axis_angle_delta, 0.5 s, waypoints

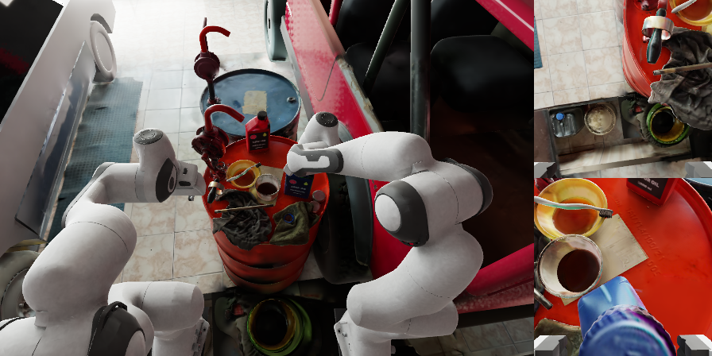R 543 -105 211, 15 16 -98, 73 -68 0, 66. L 330 314 297, -1 0 -100, 1 -100 0, 78. Camera -144 34 1101, 57 -1 -82, 1 -100 2

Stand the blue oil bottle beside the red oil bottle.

right position: 0.3 0.0 0.2; rotation: 0.33 -0.84 -0.43 0.3; gripper: 6.5
